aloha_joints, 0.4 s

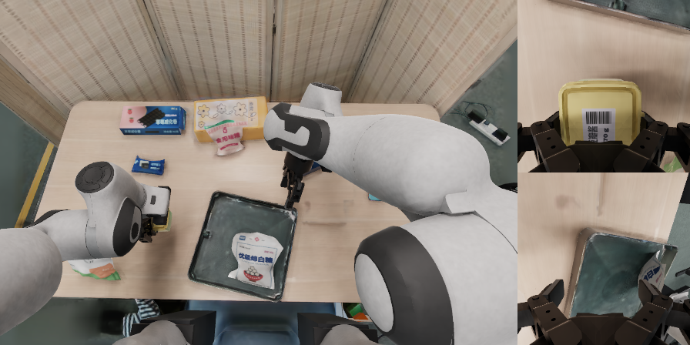R joints 6 17 6 -125 19 113 45, 408 -89 113, -51 22 -83, -86 -8 50, 85. L joints 2 -11 4 -167 2 157 49, 335 285 96, 0 0 -100, -100 -1 0, 65. Camera 144 -23 913, 39 2 -92, 2 -100 -1
[0.042, -0.185, 0.069, -2.921, 0.034, 2.736, 0.857, 0.77, 0.106, 0.301, 0.113, -2.184, 0.325, 1.974, 0.780, 1.00]

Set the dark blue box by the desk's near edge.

[0.042, -0.185, 0.069, -2.921, 0.034, 2.736, 0.857, 0.71, -0.076, 0.421, 0.088, -2.023, 0.367, 2.103, 0.240, 1.00]
